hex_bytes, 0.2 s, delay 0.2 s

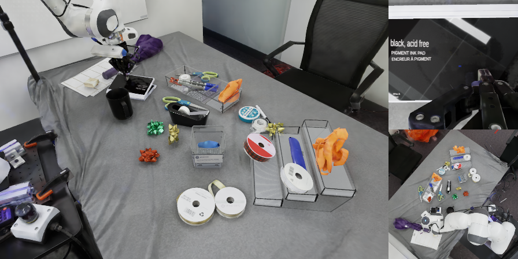R -336 553 989, 0 100 2, -94 -1 33, 0. Camera 606, -4 67 74, 100 5 0

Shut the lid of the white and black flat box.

7F47FE836800800800FFA
